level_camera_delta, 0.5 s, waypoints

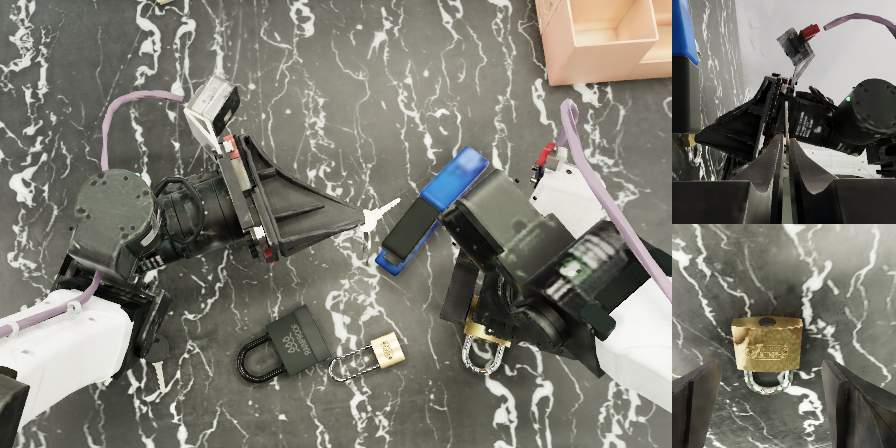R 163 711 87, 9 97 23, 95 -2 -30, 67. L 13 615 164, 93 3 36, 2 -100 3, 1. Camera 750, 1 97 24, 100 -1 0

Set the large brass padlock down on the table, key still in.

R497516501501500501501 L500500500500500500499
